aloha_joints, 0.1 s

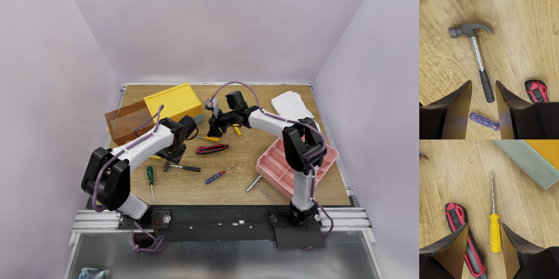R joints 31 118 84 -13 -41 -25, 379 38 89, 11 82 -55, 96 -23 -16, 42. L joints -33 90 64 -66 -19 -102, 238 185 84, 14 31 -94, 93 -37 2, 30. Camera -111 44 854, 50 -1 -87, -1 -100 0
[-0.568, 1.579, 1.118, -1.153, -0.340, -1.772, 0.35, 0.535, 2.059, 1.463, -0.228, -0.710, -0.430, 0.49]

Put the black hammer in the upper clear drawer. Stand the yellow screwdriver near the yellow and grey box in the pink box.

[-0.567, 1.579, 1.111, -1.172, -0.332, -1.771, 0.35, 0.534, 2.059, 1.464, -0.229, -0.710, -0.430, 0.49]
